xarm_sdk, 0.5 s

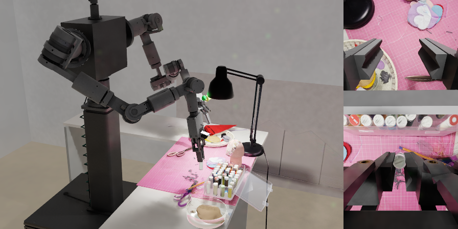R 506 -107 120, 18 -2 -98, -5 -100 1, 11. L 432 230 153, 48 -24 -84, -45 -90 0, 49. Camera 931 -1680 922, -32 88 -34, 94 34 0
right.set_servo_cartesian([506.0, -106.9, 120.4, 179.4, -10.5, -2.5])
right.set_gripper_position(129)
left.set_servo_cartesian([432.1, 229.8, 152.8, 179.8, -32.8, -26.4])
left.set_gripper_position(558)

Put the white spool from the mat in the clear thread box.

right.set_servo_cartesian([556.5, -186.7, 132.9, 179.7, -10.5, -2.6])
right.set_gripper_position(80)
left.set_servo_cartesian([430.3, 231.6, 150.7, 179.9, -32.5, -26.3])
left.set_gripper_position(575)
